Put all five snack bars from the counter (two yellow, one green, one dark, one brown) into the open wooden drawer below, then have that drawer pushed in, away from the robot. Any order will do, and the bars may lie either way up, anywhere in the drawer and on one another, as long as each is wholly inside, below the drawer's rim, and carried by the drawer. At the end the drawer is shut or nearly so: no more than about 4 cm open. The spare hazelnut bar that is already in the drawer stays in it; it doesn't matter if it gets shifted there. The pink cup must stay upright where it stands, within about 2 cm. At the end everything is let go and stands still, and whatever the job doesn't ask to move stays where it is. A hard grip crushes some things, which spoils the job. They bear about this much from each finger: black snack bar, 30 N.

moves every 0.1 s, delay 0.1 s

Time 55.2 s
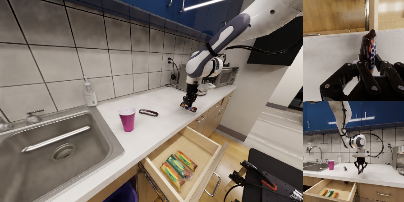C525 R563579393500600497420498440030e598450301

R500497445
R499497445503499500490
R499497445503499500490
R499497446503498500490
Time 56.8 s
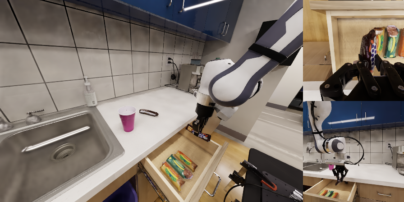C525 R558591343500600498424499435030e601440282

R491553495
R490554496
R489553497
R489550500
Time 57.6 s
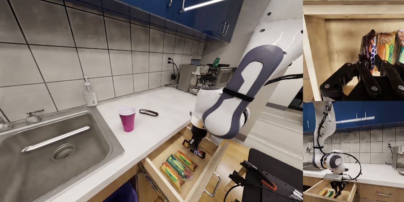C525 R557616341502600499424500435030e588452298

R492519502
R492518502
R492517501
R492516501
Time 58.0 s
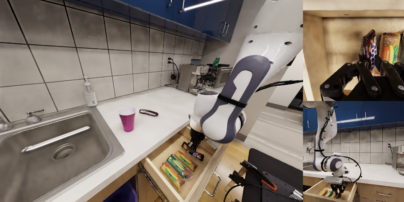C525 R557620341502600499424500435030e585456301

R493516501
R493515500
R493515500
R493512500
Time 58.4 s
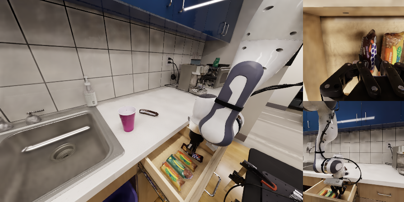C525 R557623341502600499424501435030e584458303

R493509500
R493506500
R493504500
R494503500
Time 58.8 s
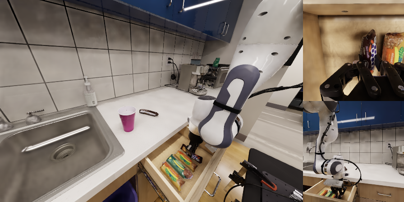C525 R556625341501600499424501435030e583459304

R497503500
hold
hold
hold
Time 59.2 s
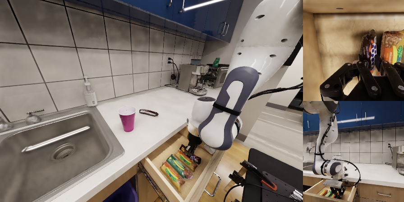C525 R555626341501600500424500435030e582460305

hold
hold
hold
hold
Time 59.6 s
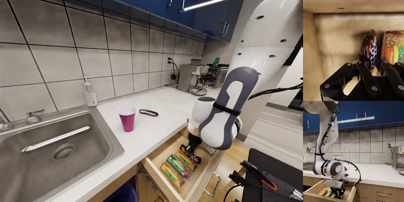C525 R555626341500600500423500436030e583460305

hold
hold
R500499499500499500514
R500499499500499500509
R500499500500500500509
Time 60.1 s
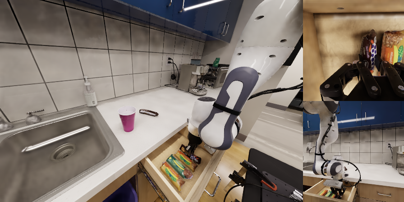C525 R555626341500600500423500436036e583460305

hold
hold
hold
hold
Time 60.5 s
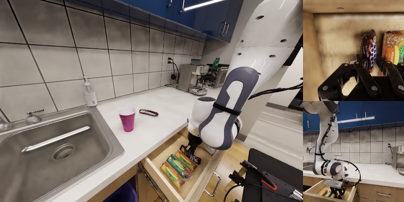C525 R555625341500600500424500436039e583459304

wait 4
R500490500
R500481500
R500468500
R502457497
R501450496
R500446495
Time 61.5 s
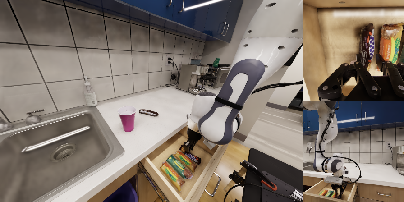C525 R553617344499600502424500436039e586455300

R498445496
R495447497
R493449497498499499500
R491451498498497499500
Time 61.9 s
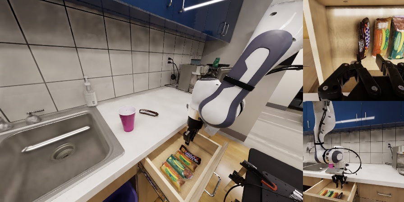C525 R551602347499600502424500435039e593446291

R488453499498495499500
R485454502498493498500
R481457507498491498500
R478460511498489498500
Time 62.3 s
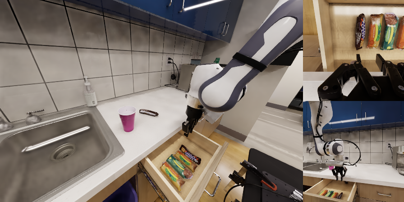C525 R546589348499600502426500432039e598441284

R474466516498488498500
R471472519498487498500
R467480522498486498500
R464486524498485498500
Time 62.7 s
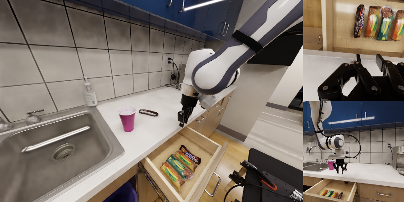C525 R539578354498600502434500425039e599440282

R461495526497485497500
R459503528497485497500
R458508530497485497500
R458510531497485497500
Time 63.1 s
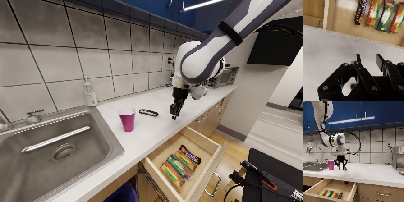C525 R528574362498600502444500417039e595443286

R458511532497485497500
R457510532498485497500
R457510532498485497500
R456510531498486497500
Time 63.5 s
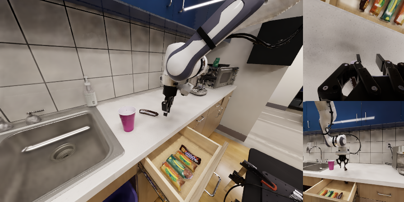C525 R518574371498600502455501411039e589449294

R456510531498486497500
R456510532498487497500
R458510530498489497500
R462510527498490497500
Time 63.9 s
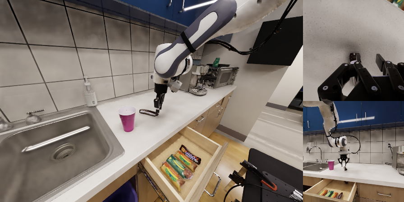C525 R507574379498600502464501407039e583457301

R467510523498492498500
R476510516498494498500
R480510512498495498500
R482509510498496497500
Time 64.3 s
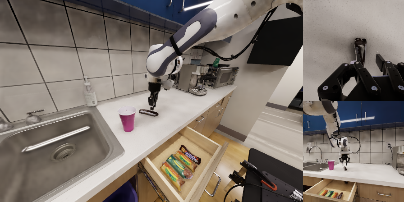C525 R500575386498600501468500405039e579463305

R483508508498496497500
R484508507499496497500
R485508506499497497500
R486509505499497497500
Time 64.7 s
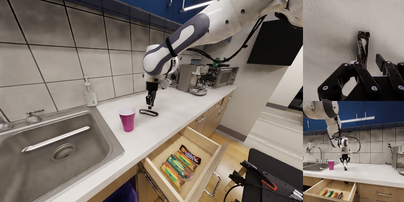C525 R496575388498600501469500405039e577467307

R487508504499497497500
R488508504499497498500
R490508502499497498500
R493509500499497497500
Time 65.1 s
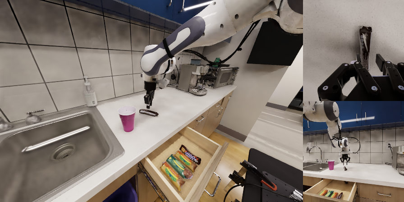C525 R494575390498600501470500405039e575469308

R495509498498497497500
R495508497498497497500
R496508497499497497500
R496508497499497498500
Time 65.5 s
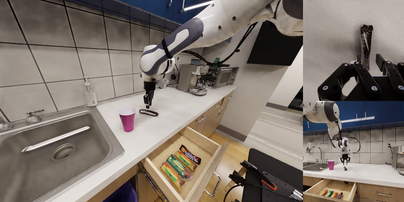C525 R494575390498600501470500405039e574471309

R496507498499498498500
R498505499
R499502501
hold
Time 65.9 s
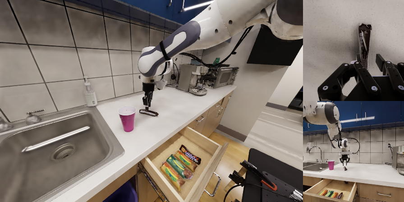C525 R492577389500600499472499404039e573472309

R501499502
R502499501
hold
hold
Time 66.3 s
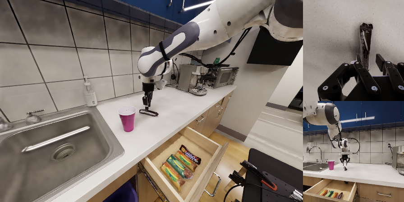C525 R492577390500600500472500404039e573473310

hold
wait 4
R501508499500501500512
R500514499500501500512
R500519499500502500510
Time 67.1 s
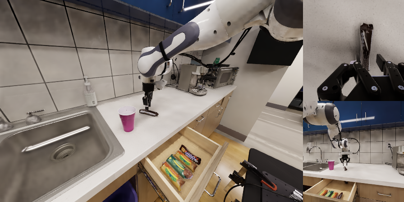C525 R493578390501600500472500404050e573474310

R499517499
R498516500
R496514502
R496513503502502502500
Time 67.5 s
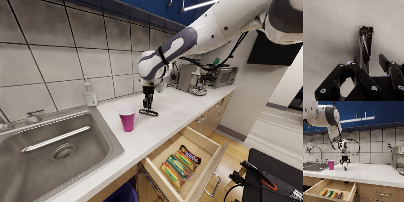C525 R494582389502600498472499404051e572475310

R495513503502502502500
R495513503502502502500
R495513503502502502500
R495511503502502502500
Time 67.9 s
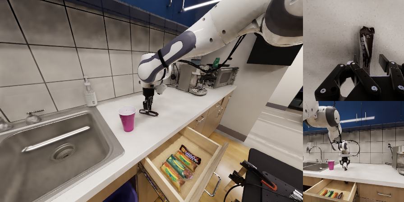C525 R494585389502600498472499404051e572476311

R495509504502502502500
R495506504502502502500
R495504504502502502500
R495503504502502503500
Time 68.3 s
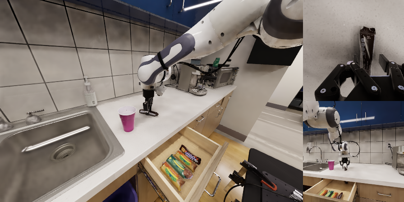C525 R494586389502600498472498404051e571477311

R495502504502502503500
R496503503502502502500
R498503501
hold
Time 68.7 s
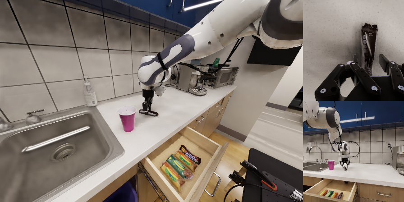C525 R492587390500600500471500404051e571477311

hold
hold
R501499499
R501498499
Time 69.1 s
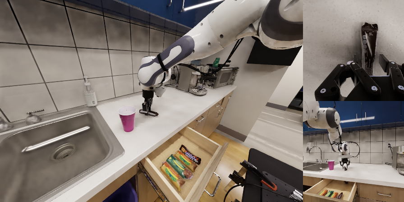C525 R492587390500600500470500405051e571477311

R501498499
R501498499
R501498499
R501498499
R501498499500500500475
R501498499500500500475
R501498499500500500478
R501499499500500500488
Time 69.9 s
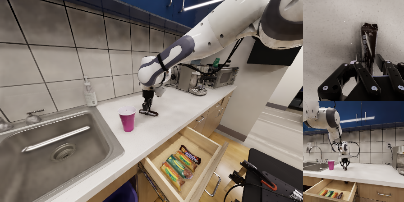C525 R492587390500600500470500405030e571477311

hold
hold
hold
hold
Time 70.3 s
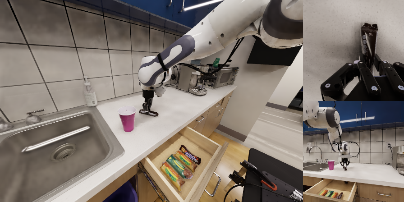C525 R492587390500600500470500405027e571477311

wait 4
R500491500
R501483500
R508475494500501500500
R517470488499503499500
R517477487498503499500
